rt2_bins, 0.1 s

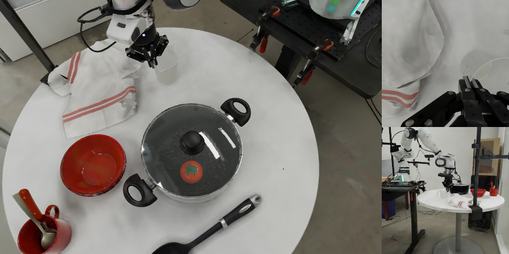R 547 -245 80, -9 4 -100, -92 39 9, 3. Camera 819 209 663, -31 -33 -89, -73 69 0

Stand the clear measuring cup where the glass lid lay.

0 128 128 128 128 128 128 255
